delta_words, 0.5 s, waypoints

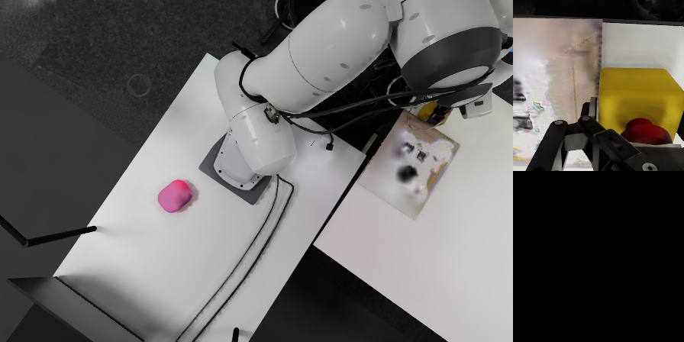R 569 943 256, 12 99 -12, 57 3 82, 73. Camera 954, 0 100 7, 100 0 0

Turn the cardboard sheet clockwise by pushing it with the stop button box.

R left 6 up 3 near 18 tipaway 1 ccw 1 tipright 1 close 1
